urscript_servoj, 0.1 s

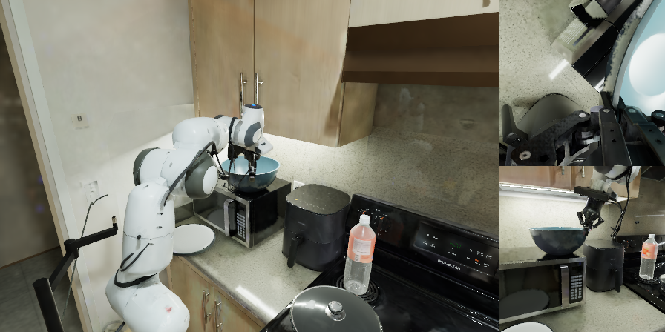R joints 2 11 16 -89 5 114 64, 649 211 391, 20 18 -96, 72 65 26, 6. Camera -232 -530 858, 71 61 -33, 65 -76 0
servoj([0.0282, 0.1854, 0.2706, -1.5567, 0.0858, 1.9839, 1.1173])
rq_move(237)

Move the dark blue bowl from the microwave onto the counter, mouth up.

servoj([0.0300, 0.1868, 0.2702, -1.5534, 0.0777, 1.9732, 1.1215])
rq_move(254)
